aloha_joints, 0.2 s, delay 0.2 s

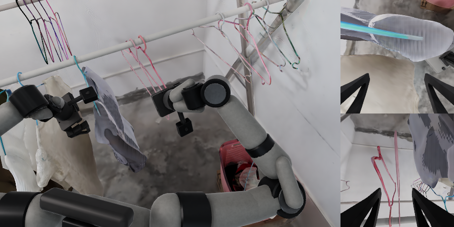R joints -53 52 -7 -133 -37 -73 -56, 388 -20 1215, 53 53 -67, -70 72 1, 49. L joints -95 95 -54 -140 71 81 -31, 283 248 1165, 33 -1 -94, -65 -73 -22, 89. Camera -64 -236 1779, 56 25 -79, 28 -95 -11
[-1.651, 1.662, -0.938, -2.449, 1.242, 1.420, -0.533, 0.99, -0.926, 0.901, -0.121, -2.329, -0.643, -1.267, -0.984, 0.54]

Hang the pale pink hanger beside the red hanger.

[-1.651, 1.662, -0.938, -2.449, 1.242, 1.420, -0.533, 0.99, -0.939, 0.865, -0.130, -2.320, -0.658, -1.272, -0.984, 0.55]
